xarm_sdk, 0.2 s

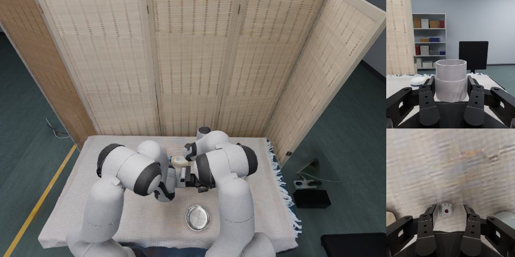R 583 -141 29, 0 -3 -100, -26 -97 3, 40. L 381 -195 155, 0 -100 0, -100 0 0, 45. Camera -125 -69 1141, 67 0 -74, 3 -100 3
right.set_servo_cartesian([583.0, -140.6, 28.8, 178.5, -0.5, -15.0])
right.set_gripper_position(399)
left.set_servo_cartesian([381.2, -194.5, 154.5, -70.5, -89.8, 160.8])
left.set_gripper_position(452)

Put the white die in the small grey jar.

right.set_servo_cartesian([582.9, -135.8, 29.0, 179.9, 0.4, -16.0])
right.set_gripper_position(397)
left.set_servo_cartesian([381.1, -194.6, 154.7, -73.6, -89.7, 163.9])
left.set_gripper_position(53)
